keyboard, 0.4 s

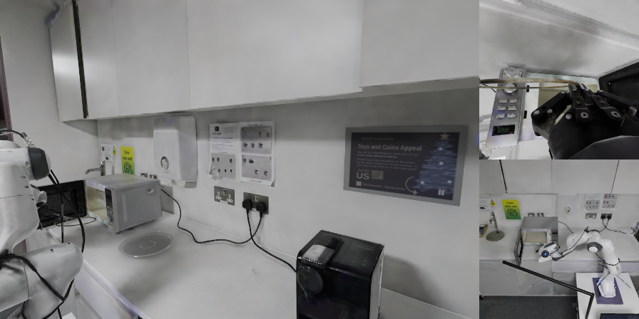R -913 449 1181, 30 58 75, -94 4 35, 6. Camera 555, 0 13 99, 100 1 0

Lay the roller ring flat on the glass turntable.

> d36 s29 e2 x6
